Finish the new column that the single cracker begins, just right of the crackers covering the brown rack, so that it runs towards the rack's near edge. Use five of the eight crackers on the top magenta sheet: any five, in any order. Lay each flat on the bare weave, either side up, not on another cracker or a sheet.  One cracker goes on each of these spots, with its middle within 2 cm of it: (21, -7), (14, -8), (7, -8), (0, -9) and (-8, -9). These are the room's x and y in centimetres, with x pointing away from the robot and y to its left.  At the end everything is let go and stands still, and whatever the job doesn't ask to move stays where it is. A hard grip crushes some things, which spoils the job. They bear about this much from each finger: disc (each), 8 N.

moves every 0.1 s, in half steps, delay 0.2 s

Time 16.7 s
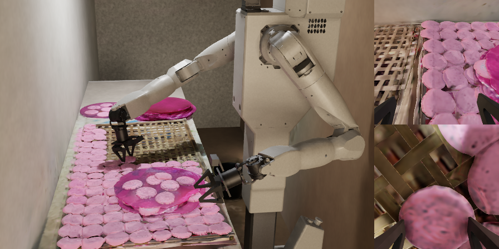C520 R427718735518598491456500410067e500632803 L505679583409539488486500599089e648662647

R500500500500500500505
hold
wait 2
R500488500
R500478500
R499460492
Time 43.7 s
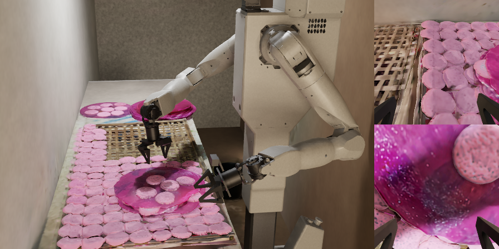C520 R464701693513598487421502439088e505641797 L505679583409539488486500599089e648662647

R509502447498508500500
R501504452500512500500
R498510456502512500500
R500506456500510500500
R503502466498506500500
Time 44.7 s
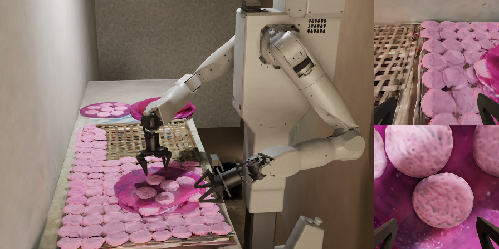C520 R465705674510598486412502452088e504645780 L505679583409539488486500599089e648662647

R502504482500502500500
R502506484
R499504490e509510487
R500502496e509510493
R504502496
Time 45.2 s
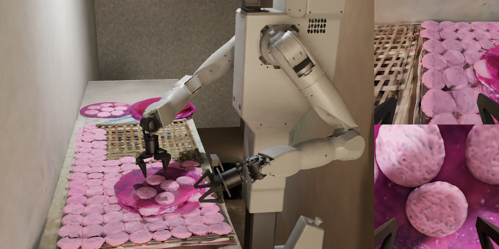C520 R464706670509599486412501453088e504646777 L505679583409539488486500599089e648662647

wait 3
R502506500
R504512500
R504514502
R502514502
R500514500
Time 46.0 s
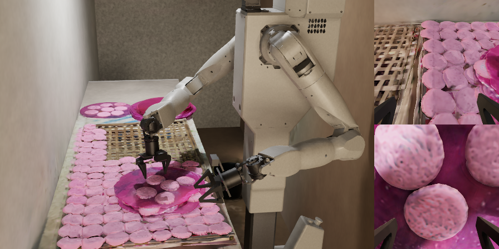C520 R465708670510599486412502453088e505647776 L505679583409539488486500599089e648662647

R500512500
R500510498
R500512498e513514493
R500512498e515514493
R504512498
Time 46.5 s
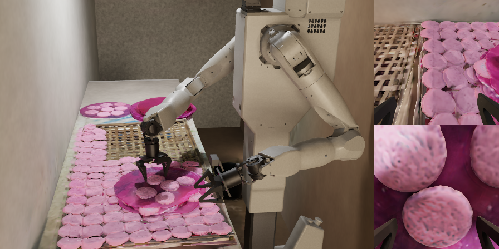C520 R465710670509599486412502453088e506648776 L505679583409539488486500599089e648662647

R504510498
R502512498
R500500500
hold
hold
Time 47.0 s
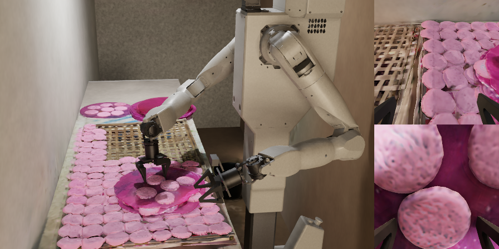C520 R464711670509599486411502454088e508650775 L505679583409539488486500599089e648662647

hold
R500502500500500500476
R500502500500500500476
R500502500500500500487
hold
hold
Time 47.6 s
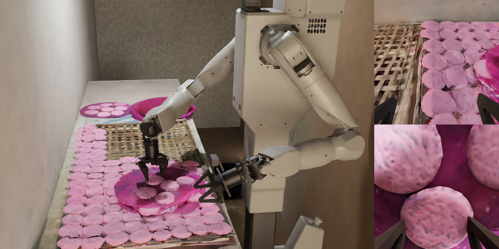C520 R464711670509599486411501454067e507650775 L505679583409539488486500599089e648662647

hold
R500492500
R500484500
R500462500
R500444500
R492454497
R486478503
R491494505
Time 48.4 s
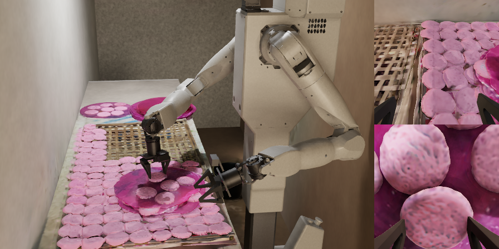C520 R466706669510598486412503452067e506649775 L505679583409539488486500599089e648662647

R498498504
hold
hold
hold
R504494520500494500500
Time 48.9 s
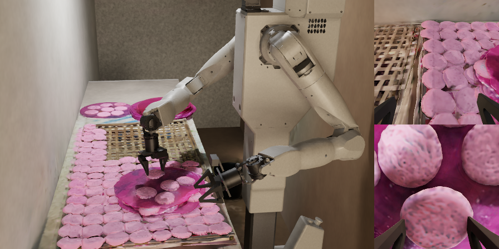C520 R464704670509599486412502453067e505647777 L505679583409539488486500599089e648662647

R510490543500488500500
R511492567500486500500
R510500579500484500500
R509500569500486500500
R513502568500486500500
R517502570500482500500
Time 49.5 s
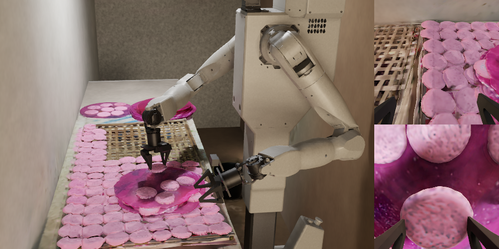C520 R467702681511598486417501444067e506646787 L505679583409539488486500599089e648662647

R520502576500482500500e507474575
R511504551500490500500e499476550
R504504557502490500500
R500496558498486502500
R511496569498482502500
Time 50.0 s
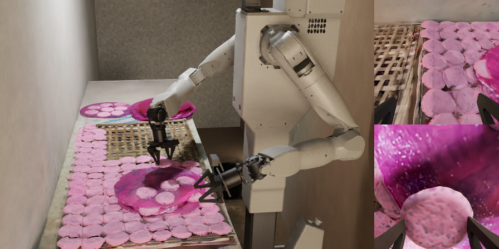C520 R472704698514598488426503433067e509642804 L505679583409539488486500599089e648662647

R505502553500490500500
R505506555502490500500
R514508560500484500500
R519508570498482500500
R511510555500492500500
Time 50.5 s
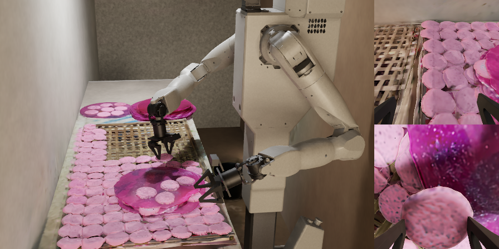C520 R473703710515598488434501425067e512638814 L505679583409539488486500599089e648662647

R509512555502492500500
R512512558500484500500
R519514568498480500500
R511512553502490500500
R509516555502492500500
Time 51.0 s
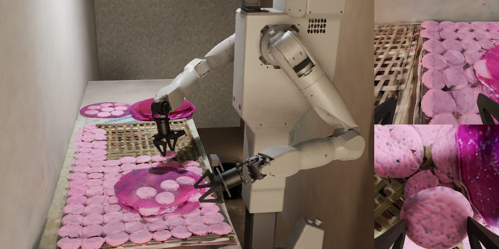C520 R477705724517598489447499415067e517634825 L505679583409539488486500599089e648662647

R511520553500486500500
R514522560500484500500
R509518549502490500500
R506520539
R503522528
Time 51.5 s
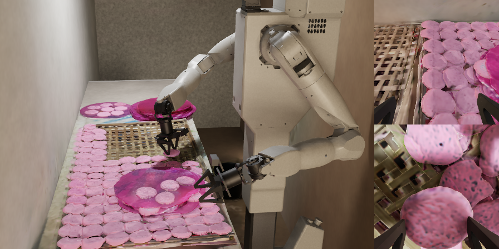C520 R480710738518598492455501411067e522631833 L505679583409539488486500599089e648662647

R506524525
R508522523
R504516520
R499512512
R500514504
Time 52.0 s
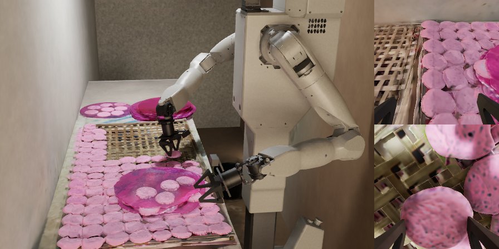C520 R481714742518598491456500410067e525630836 L505679583409539488486500599089e648662647

R502516504
R504518504
R502516502
R500516500
R500510500
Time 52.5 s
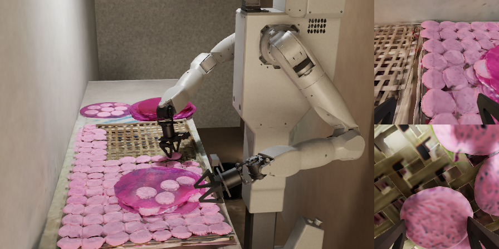C520 R481717744518598492455501411067e526630837 L505679583409539488486500599089e648662647

R500506498
R500502496
R498500496
hold
hold
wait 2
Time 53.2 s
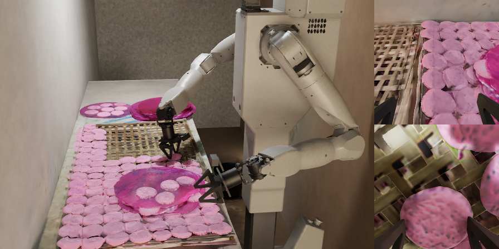C520 R481719745518598492455501411067e526630837 L505679583409539488486500599089e648662647

hold
hold
R500500500500500500507
R500500500500500500507
R500500500500500500505
hold
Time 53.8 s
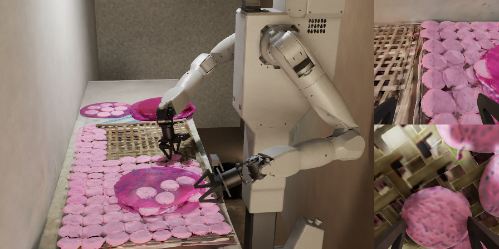C520 R481719744518598492455501411070e526630837 L505679583409539488486500599089e648662647

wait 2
R500490500
R502478500
R499462488
R498448476
R490448455500504500517
R490456437500508502517
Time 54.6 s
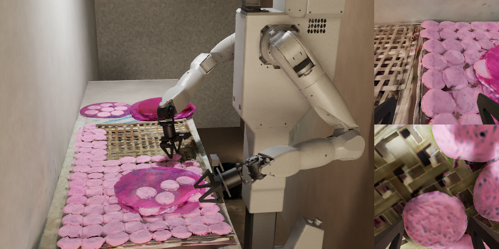C520 R482714742518598492456501410072e525631835 L505679583409539488486500599089e648662647

R497466427498508502510
R502472424498508500500
R499478426500512498500
R496480421500512498500
R496484443498508500500
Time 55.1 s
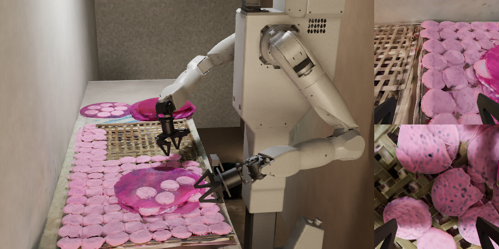C520 R481707729517598492449502414088e520633829 L505679583409539488486500599089e648662647

R495486445498508500500
R496490439502512500500
R495490427502514500500
R498488438498506500500
R500490440498506500500
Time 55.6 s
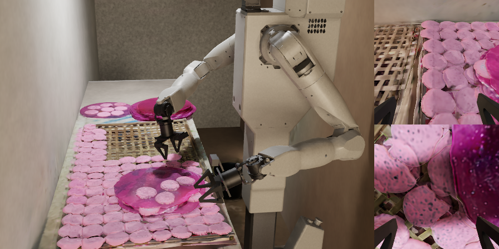C520 R480705715517598491440503420088e514637818 L505679583409539488486500599089e648662647

R494494439502512500500
R491494429502514500500
R498490440498506500500
R502490440498506500500e475500453
R496496437502512500500e473498447
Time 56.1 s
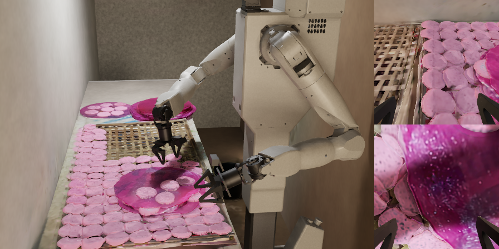C520 R480703696516598489434502425088e509641804 L505679583409539488486500599089e648662647

R489496429502514500500
R498492441500508500500
R502494440500506500500
R496498435500510500500
R491500429502514500500
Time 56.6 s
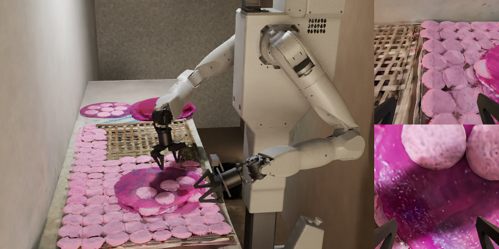C520 R479702682515598489428503431088e504643791 L505679583409539488486500599089e648662647

R500496444500508498500e485496452
R502496440498508500500e485496448
R496498435500512500500
R491504429502514500500
R500498444500506500500
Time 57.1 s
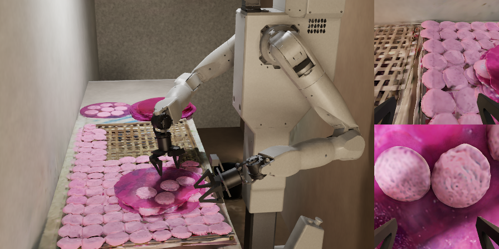C520 R477703668514598489421504439088e502644777 L505679583409539488486500599089e648662647

R504498440500506500500
R498504436500512500500
R493508429502514500500
R501502446500508500500
R504500444500506498500
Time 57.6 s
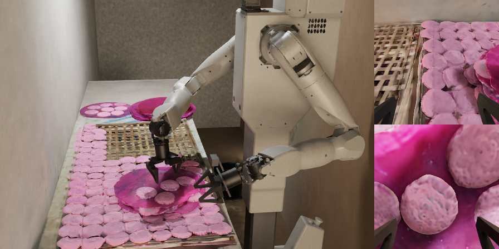C520 R476705654512599489415505447088e502645763 L505679583409539488486500599089e648662647

R499504448500508498500
R495508453500510500500e518510445
R500504460500508500500e519512456
R507504471500506498500
R508506477
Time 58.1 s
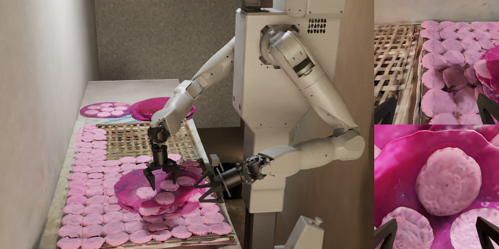C520 R475705641510599488412503453088e504645751 L505679583409539488486500599089e648662647

R502506480
R500506484
R500504484
R502502482
R502504484
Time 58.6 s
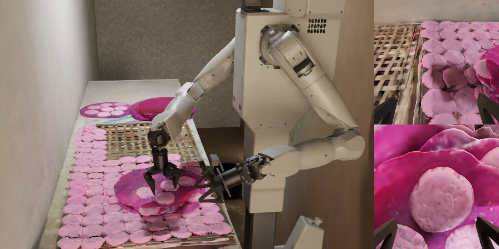C520 R476707637511599489411505454088e506646745 L505679583409539488486500599089e648662647

R502504484
R501502490
R502500496e511508493
Re510508497
R504502500
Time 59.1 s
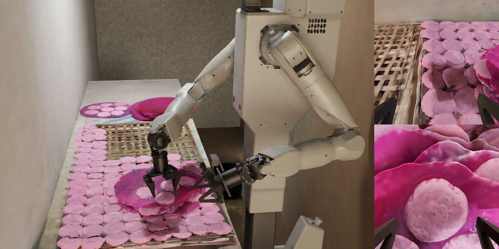C520 R475708634511599489411504454088e507646742 L505679583409539488486500599089e648662647

hold
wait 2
R504504502
R504510502
R506514503
R506516505
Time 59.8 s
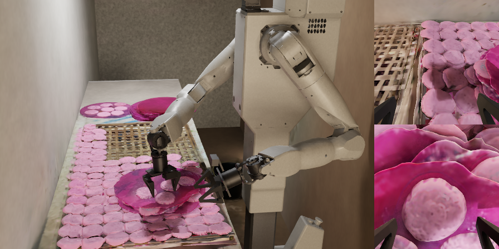C520 R475708634511599488411504454088e508647741 L505679583409539488486500599089e648662647

R504516502
R500516504
R500516502
R500514500
R500512500
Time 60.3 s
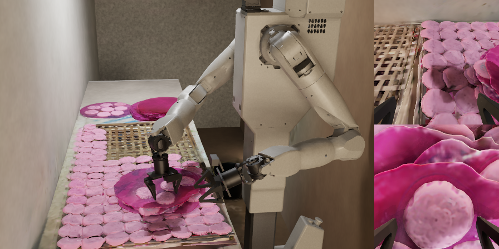C520 R476711634511599488411505454088e509648741 L505679583409539488486500599089e648662647

R502510500
R502510500e515510493
R500512500e515512493
R504516498
R500500500
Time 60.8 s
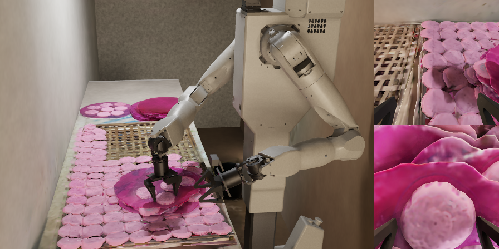C520 R476713634512599488411505454088e510649741 L505679583409539488486500599089e648662647

R500500500
hold
hold
R500502500500500500476
R500502500500500500476
R500502502500500500487
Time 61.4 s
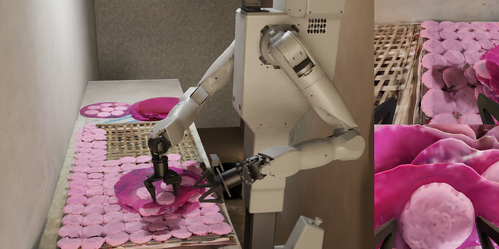C520 R476713634511599488411504454078e511649740 L505679583409539488486500599089e648662647

R500504502
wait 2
R500492502
R500484502
R500462500
R498444498
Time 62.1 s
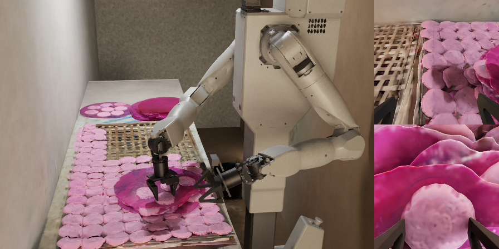C520 R477712634512599488411505454067e511649740 L505679583409539488486500599089e648662647

R490456499
R486478499
R492492501
R496496502
R496496502
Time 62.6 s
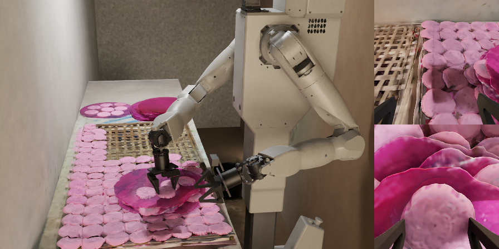C520 R477705633512599488412505453067e509647741 L505679583409539488486500599089e648662647

R496496502
R496498502
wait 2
R506496521500496500500
R510492543500492500500
R511496567500490500500
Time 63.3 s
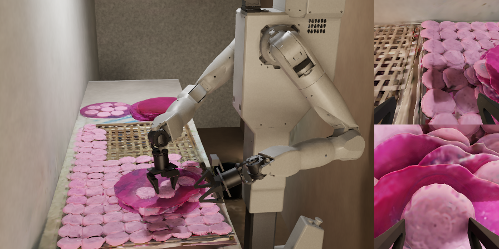C520 R477705634512599488412505453067e508648743 L505679583409539488486500599089e648662647

R508502579500488500500
R507502573500490500500
R511504571500490500500
R517502572498488500500
R518502576498486500500
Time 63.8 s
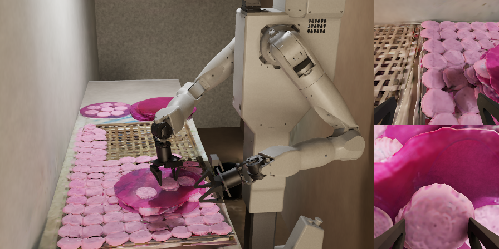C520 R479704649512599488416504446067e506649758 L505679583409539488486500599089e648662647

R511504551500492498500
R511506555502494498500
R514502560500490500500
R521498570498486500500
R511506555500492498500e494484558
